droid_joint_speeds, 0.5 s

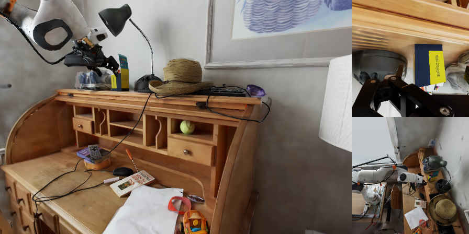R joints 37 -5 -27 -117 23 159 -32, 692 114 494, 69 29 -67, -38 93 1, 84. Camera 228 -654 460, 77 61 -19, 62 -78 1

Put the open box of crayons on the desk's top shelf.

[0.01, 0.00, -0.01, 0.00, -0.01, 0.00, 0.01, 0.00]
